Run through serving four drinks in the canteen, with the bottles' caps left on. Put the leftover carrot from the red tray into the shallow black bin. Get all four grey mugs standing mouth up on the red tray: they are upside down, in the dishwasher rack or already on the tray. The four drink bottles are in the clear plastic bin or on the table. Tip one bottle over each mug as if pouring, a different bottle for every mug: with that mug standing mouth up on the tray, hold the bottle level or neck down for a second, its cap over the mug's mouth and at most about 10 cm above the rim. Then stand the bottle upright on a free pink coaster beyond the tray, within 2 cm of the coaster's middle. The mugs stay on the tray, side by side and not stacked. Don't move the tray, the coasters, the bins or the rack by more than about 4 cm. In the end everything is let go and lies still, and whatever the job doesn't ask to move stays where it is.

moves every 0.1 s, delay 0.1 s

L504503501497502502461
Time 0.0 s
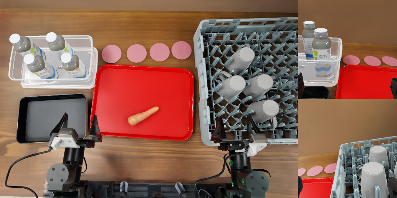C576 R565666277497500600599515503095 L445671279508510599599492493095

L509505502493505505461
L521511504484512512482
L531510504478518518500
L541504506475524522500
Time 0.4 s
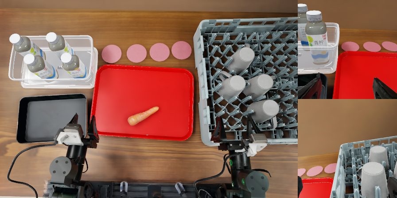C576 R565666277497500600599515503095 L448679279512528595599496488057

L545504508473528525500
L546506510473529526500
L544506511473530526500
L543505512474529525500
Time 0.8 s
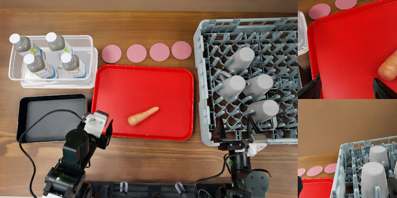C576 R565666277497500600599515503095 L463688278525568569590509457057

L543505515475529524500
L543506516475529522500
L543507517475529522500
L541507517477527519500
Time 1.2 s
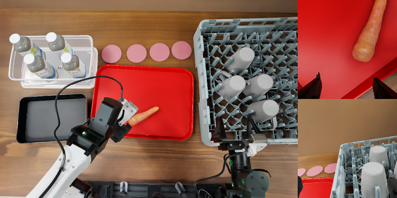C576 R565666277497500600599515503095 L475696277516595526569508428057

L540507518479525517500
L530503516486520512500
L523501515492515507500
L513496511498510503500
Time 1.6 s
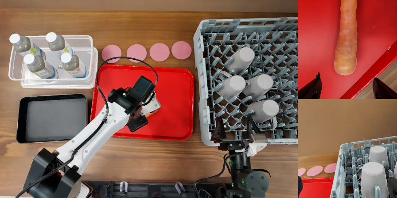C576 R565666277497500600599515503095 L485700279499600496550497413057

L509494510502506500500
L506494507502504500500
L505494506502503500500
L505494506502503500500
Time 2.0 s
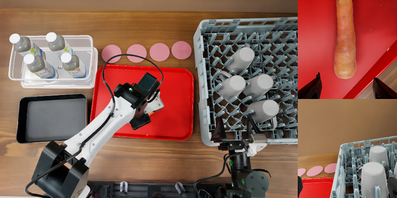C576 R565666277497500600599515503095 L487700280497600494546496411057

L505495506502503500500
L504496504502503500500
L502498502
hold
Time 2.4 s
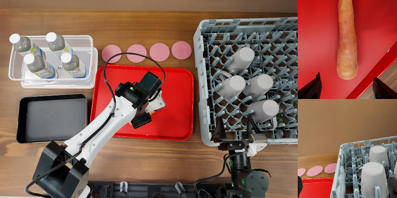C576 R565666277497500600599515503095 L488699281497600495544497410057

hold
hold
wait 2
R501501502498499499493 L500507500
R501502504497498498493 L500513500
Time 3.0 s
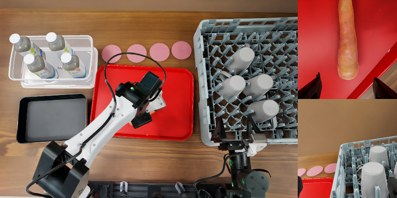C576 R565666277497500600599515503093 L488699281497600496543497410057

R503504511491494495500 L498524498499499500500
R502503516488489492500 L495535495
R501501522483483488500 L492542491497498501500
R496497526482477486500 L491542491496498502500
